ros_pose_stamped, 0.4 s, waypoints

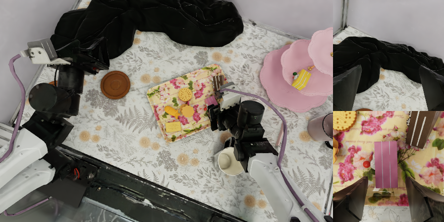R 362 -106 35, 53 53 -66, 70 -72 -1, 57. L 351 299 258, 96 26 10, 20 -90 39, 86. Camera 153 2 765, 19 8 -98, 36 -93 0
right_pose: {position: {x: 0.3615, y: -0.1058, z: 0.0353}, orientation: {x: -0.845, y: -0.342, z: -0.379, w: 0.158}}
right_gripper: {position: 0.0568}
left_pose: {position: {x: 0.3515, y: 0.2990, z: 0.2578}, orientation: {x: 0.634, y: 0.217, z: 0.741, w: 0.050}}
left_gripper: {position: 0.0862}

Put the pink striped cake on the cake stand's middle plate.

right_pose: {position: {x: 0.3612, y: -0.1056, z: 0.0351}, orientation: {x: -0.845, y: -0.343, z: -0.380, w: 0.158}}
right_gripper: {position: 0.0153}
left_pose: {position: {x: 0.3515, y: 0.2990, z: 0.2579}, orientation: {x: 0.634, y: 0.217, z: 0.741, w: 0.050}}
